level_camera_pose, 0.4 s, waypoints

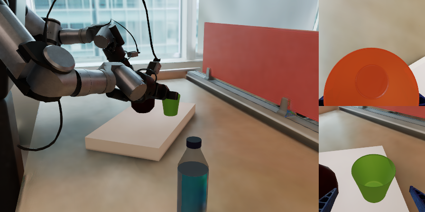R 18 328 1149, 43 34 84, 89 0 -46, 103. L -142 362 1485, 39 86 32, 67 -3 -74, 75. Camera 467, 0 31 95, 100 1 0
R504582537543534584589500454103 L464591621539586532567497426075

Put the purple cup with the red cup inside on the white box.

R504582537543534583589500454103 L487576590552584516530500405054
